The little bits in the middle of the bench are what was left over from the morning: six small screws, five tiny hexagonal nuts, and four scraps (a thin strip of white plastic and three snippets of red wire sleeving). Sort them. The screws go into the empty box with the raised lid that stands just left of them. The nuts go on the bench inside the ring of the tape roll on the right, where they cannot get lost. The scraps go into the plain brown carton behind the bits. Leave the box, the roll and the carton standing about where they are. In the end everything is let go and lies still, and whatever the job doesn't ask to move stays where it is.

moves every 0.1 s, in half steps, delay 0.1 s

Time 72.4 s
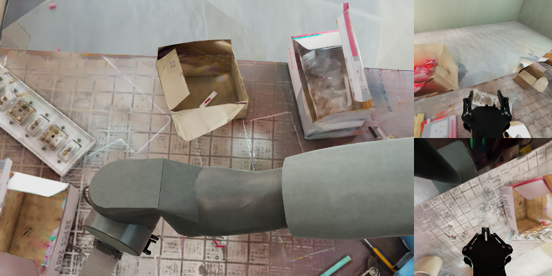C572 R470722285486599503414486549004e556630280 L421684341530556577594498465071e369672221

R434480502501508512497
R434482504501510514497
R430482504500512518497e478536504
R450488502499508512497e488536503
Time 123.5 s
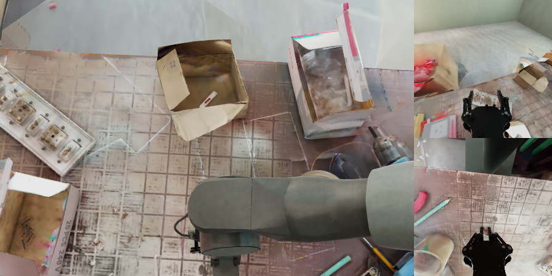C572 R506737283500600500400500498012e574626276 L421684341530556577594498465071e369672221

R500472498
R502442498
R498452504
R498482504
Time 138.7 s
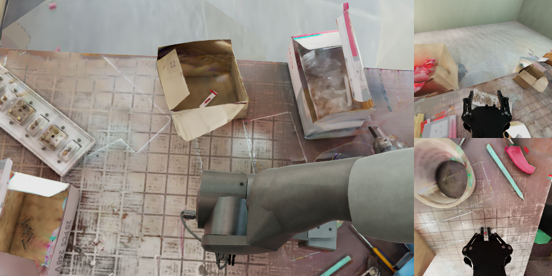C572 R509737286500600500486500401009e568619276 L421684341530556577594498465071e369672221

R502504502500500500491
hold
hold
hold
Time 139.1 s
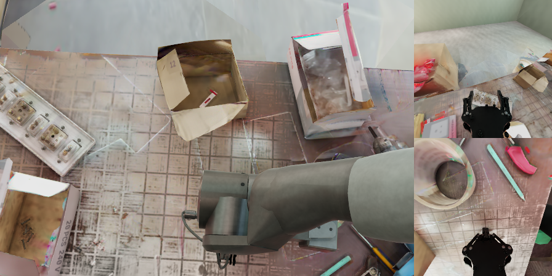C572 R509738286500600500486500401000e568619276 L421684341530556577594498465071e369672221

hold
R500470500
R500438500
R496450504
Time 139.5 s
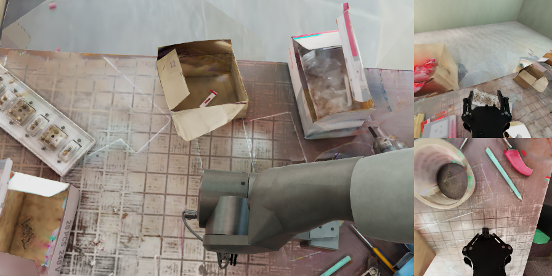C572 R509734286500600499486499401000e568618275 L421684341530556577594498465071e369672221

R496480504
hold
hold
hold
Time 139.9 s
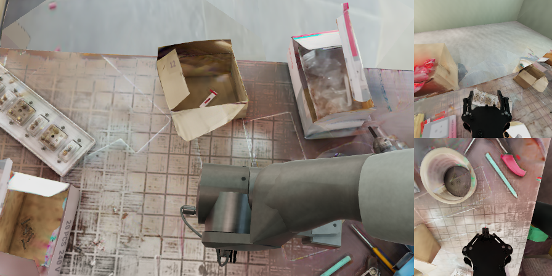C572 R509730286500600500486500401000e569614274 L421684341530556577594498465071e369672221

hold
R500498500500516500521
R500500502500532500521
R498504500500538500517
R498504502500538500500e486490499
R496504502500536500500e484484499
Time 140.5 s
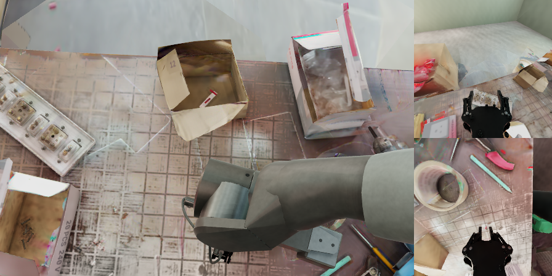C572 R509730286499600500464499407020e570615274 L421684341530556577594498465071e369672221

R503502508502536498500
R501502506500538500500
R503502506500538500500
R503502506502538498500e508512503
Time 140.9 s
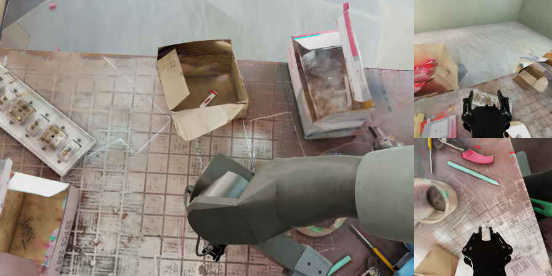C572 R508731286499600499440499420020e567613273 L421684341530556577594498465071e369672221

R502504504502538498500e514518505
R494504499498536502500
R498504500500536500500
R500504504500538500500
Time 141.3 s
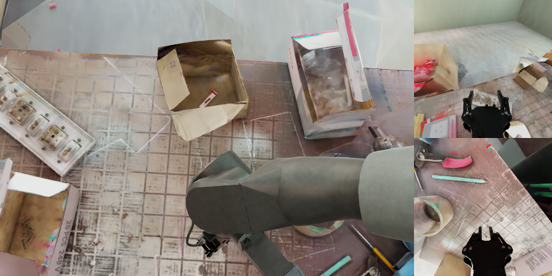C572 R508731286499600500420499440020e569615274 L421684341530556577594498465071e369672221

R502502502500538500500e518520502
R502502504500538498500e522528504
R496504496498536502500
R496504500500536502500
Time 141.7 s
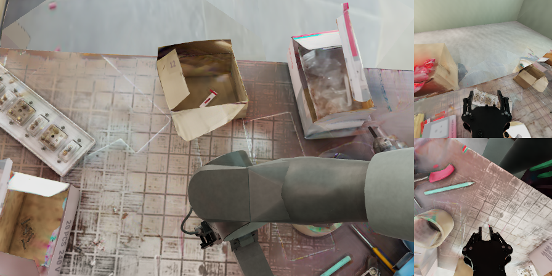C572 R508731287500600500405500468020e571617274 L421684341530556577594498465071e369672221

R498504500500538500500
R498504498500538500500e514522503
R498502498500536500500e518526502
R496504496498538502500
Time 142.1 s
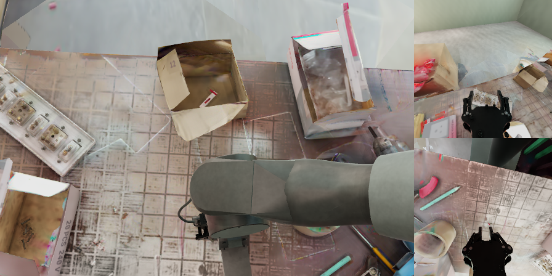C572 R508732288500600501400500492020e573619274 L421684341530556577594498465071e369672221

R496504498498538500500
R500502498498536500500
R498502500500536500500
R498502500500538500500
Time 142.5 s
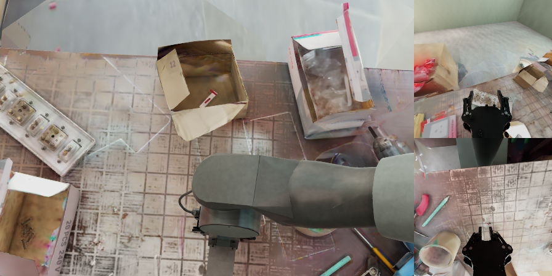C572 R508732288500600500402500520020e574622274 L421684341530556577594498465071e369672221

R498504498500538500500
R498504498500538500500
R498502498498536500500e512522501
R498502498498536502500e514524501
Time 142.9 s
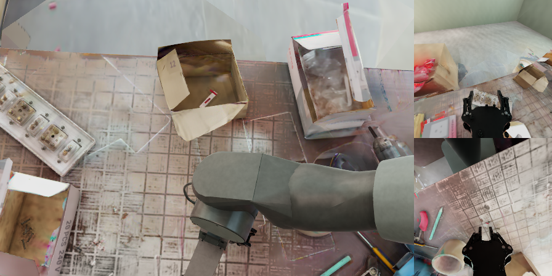C572 R507732288501600500413500549020e575625275 L421684341530556577594498465071e369672221

R496504498500538502500
R498504498500538500500
R496502498498538500500
R496502500500522502500
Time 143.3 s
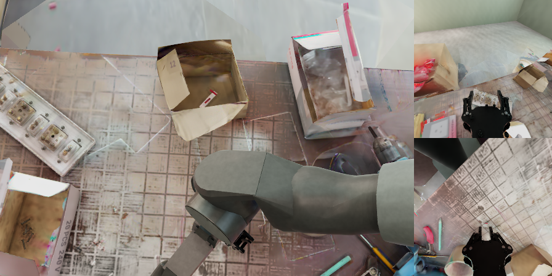C572 R507733288500600500428500569020e577628275 L421684341530556577594498465071e369672221

hold
hold
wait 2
R496500504500484500492
R495500506500468500492
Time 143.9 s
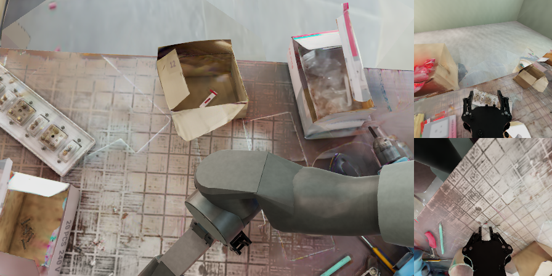C572 R506733288499600500429499570019e577628275 L421684341530556577594498465071e369672221

R495502510500462498494
R495502510500462498500
R495500510502464498500
R497500510502464498500
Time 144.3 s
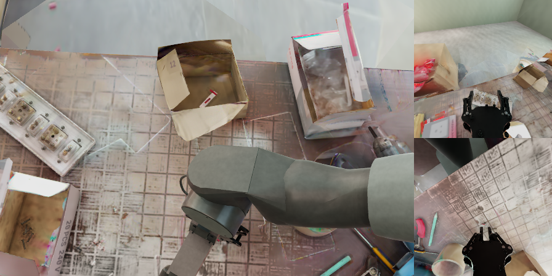C572 R505733289499600500414500550013e574627276 L421684341530556577594498465071e369672221

R497500510500462500500
R497502510500464500500
R497502510502464498500
R497502510502462498500
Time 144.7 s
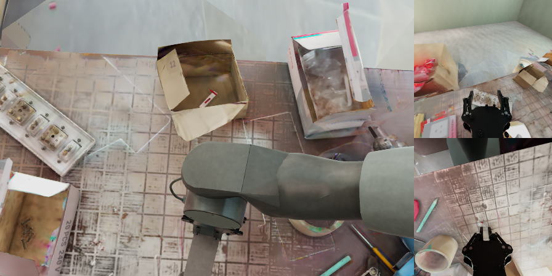C572 R504733291499600500403499525013e572625276 L421684341530556577594498465071e369672221

R495500510500464500500
R497500510500464500500
R497500510500464500500
R497502508500464498500
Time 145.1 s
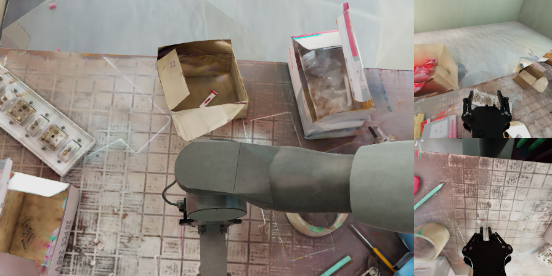C572 R502733292499600499400499497013e569625277 L421684341530556577594498465071e369672221

R497502508502464498500
R495500508502464500500
R497500506500462500500e500514504
R497500508500462500500e502518504
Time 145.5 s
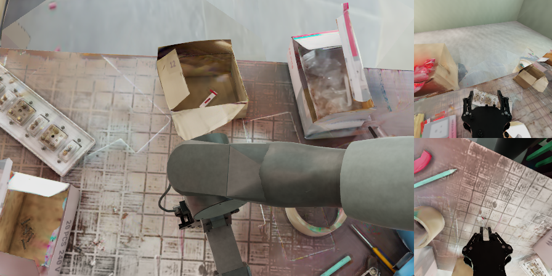C572 R501733293500600500405500470013e567625277 L421684341530556577594498465071e369672221

R492502505500464500500
R492500505500464500500
R494500504500464500500
R495500506500464500500
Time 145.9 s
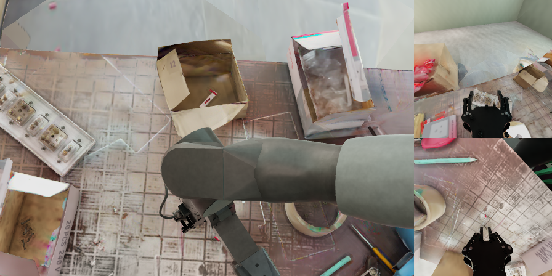C572 R500733295500600500417500444013e567627278 L421684341530556577594498465071e369672221

R494502504498464500500
R492502503498464500500e502524504
R496500500500480500500
hold
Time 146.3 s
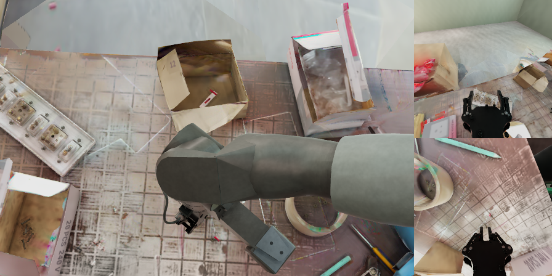C572 R500734296500600500433500425013e567630278 L421684341530556577594498465071e369672221

hold
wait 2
R500506500
R498512498
R500514498
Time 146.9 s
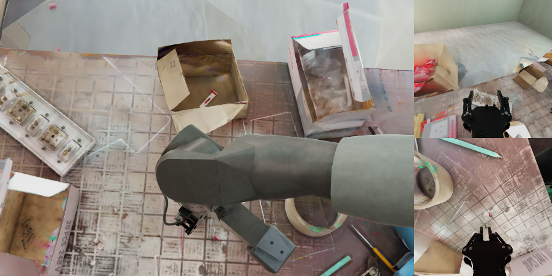C572 R499734295500600500434500425013e567631279 L421684341530556577594498465071e369672221

R500514498
R502516500e490494501
R502514500e488490501
R504506504
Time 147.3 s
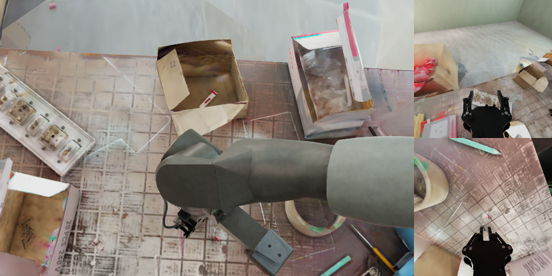C572 R499737295499600499434499425013e566632279 L421684341530556577594498465071e369672221

R504504504
R504504504
R504504504
R504504504
R504504504
R504504502
R504504502
R504504502500500500488
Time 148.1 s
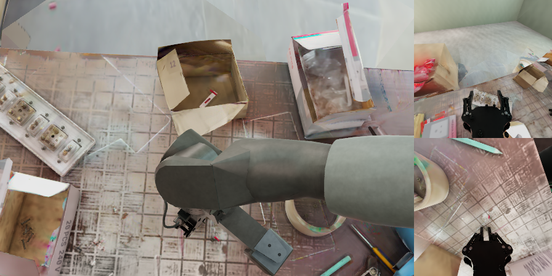C572 R499737295500600500434499425012e565631279 L421684341530556577594498465071e369672221

R504504502500500500488
R502502500500500500495
hold
hold
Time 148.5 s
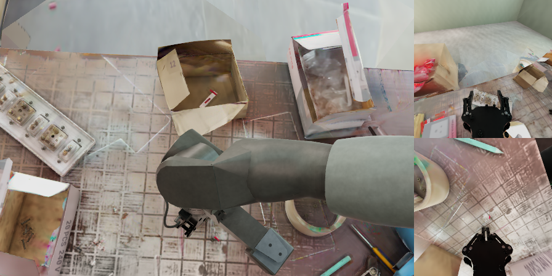C572 R499737295499600500434500425004e566631279 L421684341530556577594498465071e369672221

hold
R502470500
R502440500
R499450506
R497478508
R498496500
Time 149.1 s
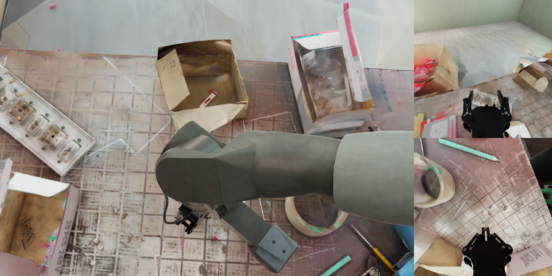C572 R499730295500600500434500425004e566626278 L421684341530556577594498465071e369672221

R498496500
R498496500
R498496500
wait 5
R469492495501514506497
R441484491501526510497
R453488494503518508497
